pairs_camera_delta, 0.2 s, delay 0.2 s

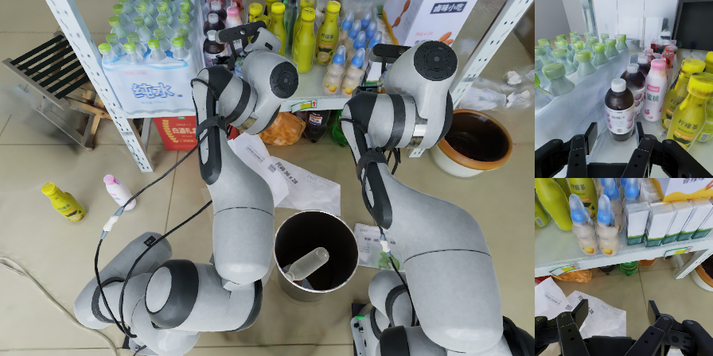R 289 -202 857, 6 -5 100, 99 12 -6, 80. L -112 -346 910, -42 -44 79, 89 -36 27, 55. Camera 1138, 2 -52 -85

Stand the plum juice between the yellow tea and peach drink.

R: position x=+0 y=+0 z=+0 rotation rx=+0.0 ry=+0.1 rz=+0.0 grip=-1 | L: position x=-11 y=-37 z=+4 rotation rx=+0.2 ry=-2.1 rz=-6.2 grip=+1
